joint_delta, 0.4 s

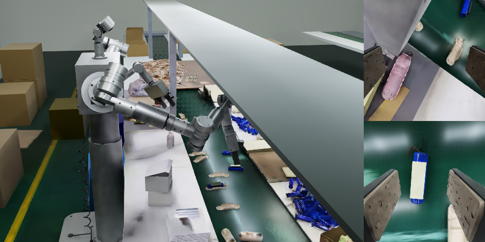R joints 155 -72 -130 -78 55 93 62, 546 -192 61, 26 -2 -97, -11 -99 -1, 43. L joints 106 130 -84 -146 15 89 -33, 306 434 136, 59 -2 -81, 48 -79 37, 78. Camera 70 -1768 842, 13 93 -34, 99 -14 0

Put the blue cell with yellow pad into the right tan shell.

R515482496519494502502499
